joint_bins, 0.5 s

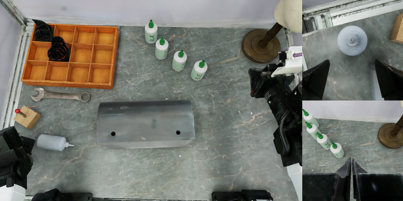R joints -1 63 55 -9 -7 1, 378 -288 285, 95 12 -30, 11 -99 -5, 0. L joints 21 50 30 -40 -36 -45, 157 450 95, 17 68 -71, 97 -25 -1, 81. Camera 116 2 866, 29 0 -96, -1 -100 0

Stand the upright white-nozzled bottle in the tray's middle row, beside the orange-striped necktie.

128 127 127 128 128 128 0 128 128 128 128 129 128 248
